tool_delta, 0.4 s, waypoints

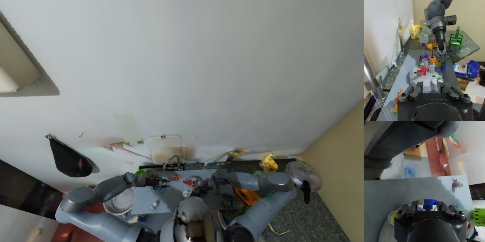R 81 1187 340, -66 72 -19, -75 -64 16, 42. L -110 1092 396, 86 50 9, 10 1 -99, 34. Camera 1313, 0 72 70, 100 1 0

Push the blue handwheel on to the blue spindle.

R501501500528498507488 L500499500500500500500
